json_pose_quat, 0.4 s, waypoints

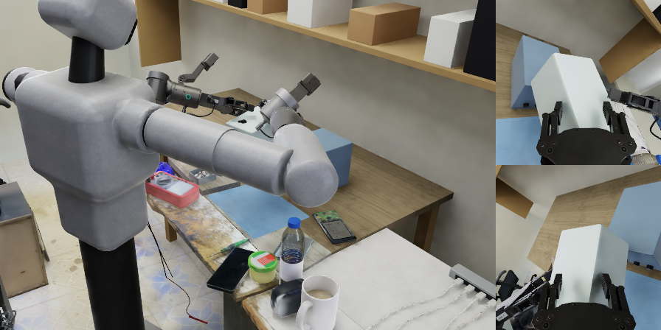R 448 -186 301, 75 50 -44, 13 -76 -64, 59. L 451 -102 296, 60 -75 -28, -52 -63 58, 61. Camera -657 -843 831, 74 49 -47, 56 -83 1
{"right": {"position": [0.448, -0.186, 0.301], "rotation": [0.337, -0.845, 0.086, -0.407], "gripper": 0.059}, "left": {"position": [0.451, -0.102, 0.296], "rotation": [0.419, 0.794, -0.100, 0.429], "gripper": 0.061}}

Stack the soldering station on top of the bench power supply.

{"right": {"position": [0.473, -0.178, 0.318], "rotation": [0.351, -0.828, 0.077, -0.431], "gripper": 0.054}, "left": {"position": [0.474, -0.125, 0.316], "rotation": [0.435, 0.791, -0.113, 0.415], "gripper": 0.056}}
